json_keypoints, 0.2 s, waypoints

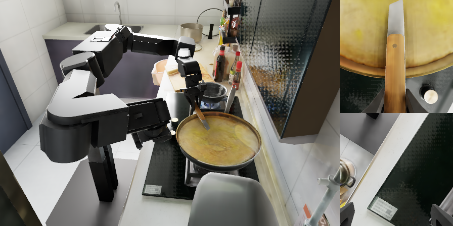R 238 -281 160, -17 28 -95, 86 51 0, 83. L 403 -59 190, 21 -40 -89, -89 -46 0, 21. Camera 370 -918 741, -8 82 -56, 100 9 0
{"right": {"points": [257.4, -313.7, 273.6, 193.1, -306.9, 160.1, 282.0, -254.2, 159.9]}, "left": {"points": [378.4, -11.5, 297.0, 385.2, -68.7, 189.7, 421.6, -49.7, 189.8]}}

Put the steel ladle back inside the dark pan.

{"right": {"points": [257.4, -313.8, 273.4, 192.6, -307.4, 159.9, 282.5, -254.0, 159.7]}, "left": {"points": [377.7, -10.7, 295.3, 393.6, -62.9, 188.0, 411.3, -53.6, 187.9]}}
